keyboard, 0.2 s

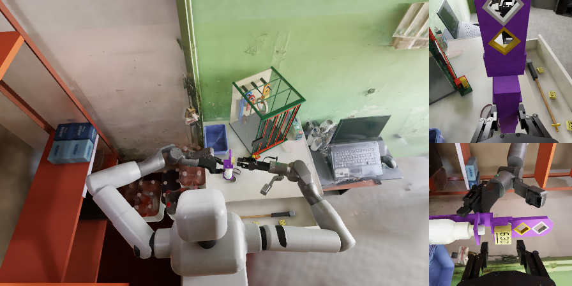R 109 974 489, -98 0 20, 0 -100 -1, 42. L 31 1040 496, 91 42 -2, -2 1 -100, 30. Camera 1241, -1 85 52, 100 1 0

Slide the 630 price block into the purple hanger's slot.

R> d4 L> x30
